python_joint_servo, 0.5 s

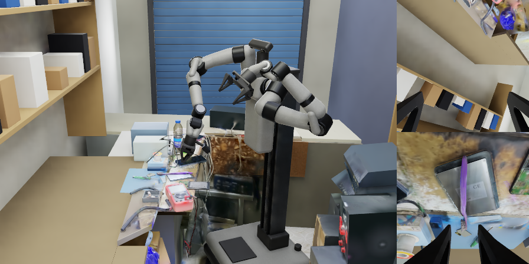R joints -77 21 -105 -99 -31 18 -54, 391 -14 89, 30 -11 -95, 33 94 0, 29. L joints 44 70 125 -142 28 -37 -87, 280 250 469, 78 -2 -63, -31 85 -42, 89. Camera 920 1636 866, -33 -88 -34, -94 35 0
right.servo_j([-1.352, 0.360, -1.832, -1.732, -0.547, 0.322, -0.945])
right.gripper.move(0.029)
left.servo_j([0.769, 1.215, 2.186, -2.478, 0.493, -0.654, -1.524])
left.gripper.move(0.089)

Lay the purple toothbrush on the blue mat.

right.servo_j([-1.328, 0.349, -1.844, -1.706, -0.572, 0.343, -0.937])
right.gripper.move(0.030)
